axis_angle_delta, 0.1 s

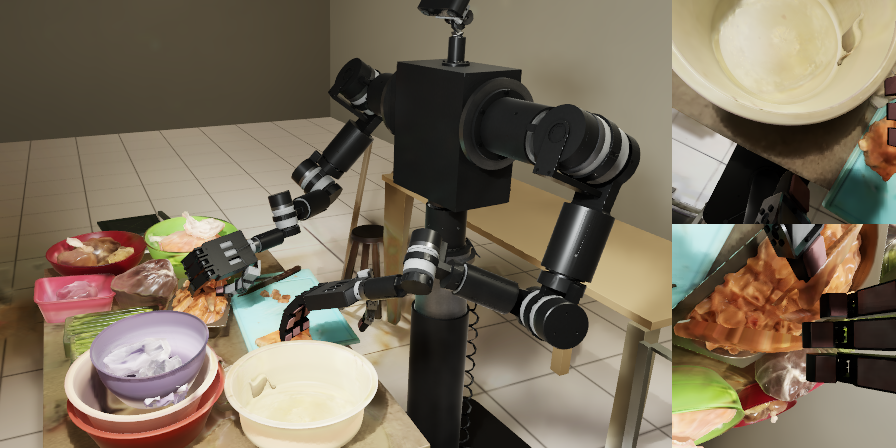R 660 -291 116, 41 41 -81, 87 -45 21, 20, tips -25 93 157, -26 126 154, -40 130 116, -37 149 91. L 421 115 132, -55 -63 -54, -80 22 56, 117, tips -35 -91 163, 57 -215 209, 53 -241 184, 46 -262 153. Base. Camera 1074 1350 926, -42 -84 -34, -89 45 0

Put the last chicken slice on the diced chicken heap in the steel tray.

right position: -0.1 -0.1 0.1; rotation: -0.06 0.01 1.00 0.4; gripper: 2.9; thumb: 0.0 0.0 0.1; index: -0.3 0.3 0.3; middle: 0.1 1.2 1.1; ring: 0.1 1.2 1.0
left gripper: 11.7; thumb: 0.0 0.0 0.0; index: 0.0 0.0 0.0; middle: 0.1 0.0 0.0; ring: 0.1 0.0 0.0
base: 0.0 0.0 0.0
